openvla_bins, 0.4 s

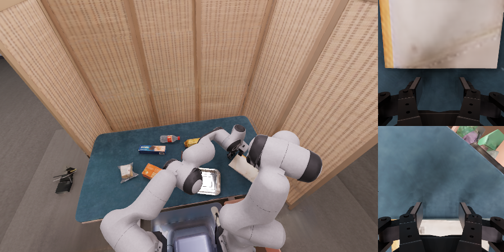R 510 347 1143, 2 67 75, -68 56 -48, 45. L 329 225 1260, 5 65 76, -67 59 -45, 45. Camera 1131, -3 -66 -75

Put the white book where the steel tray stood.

129 131 133 128 126 126 136 128 133 131 128 128 127 134
